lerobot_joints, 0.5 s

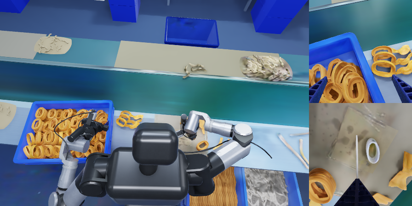R joints -63 -74 76 -122 -65 74 -130, 300 -280 86, 3 -7 -100, 95 32 1, 1. L joints 24 37 27 -142 55 59 98, 346 324 218, 79 -20 -58, -28 -96 -5, 103. Camera -83 -14 1275, 47 -1 -88, 1 -100 2
{"right_j1.pos": -62.6, "right_j2.pos": -74.3, "right_j3.pos": 75.9, "right_j4.pos": -121.6, "right_j5.pos": -64.6, "right_j6.pos": 74.0, "right_j7.pos": -129.9, "right_grip.pos": 1, "left_j1.pos": 23.9, "left_j2.pos": 37.4, "left_j3.pos": 26.7, "left_j4.pos": -141.9, "left_j5.pos": 55.1, "left_j6.pos": 59.4, "left_j7.pos": 97.5, "left_grip.pos": 100}

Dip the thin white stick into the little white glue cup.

{"right_j1.pos": -69.8, "right_j2.pos": -55.7, "right_j3.pos": 85.6, "right_j4.pos": -116.9, "right_j5.pos": -47.4, "right_j6.pos": 96.6, "right_j7.pos": -120.1, "right_grip.pos": 0, "left_j1.pos": 23.9, "left_j2.pos": 37.4, "left_j3.pos": 26.7, "left_j4.pos": -141.9, "left_j5.pos": 55.1, "left_j6.pos": 59.4, "left_j7.pos": 97.5, "left_grip.pos": 100}
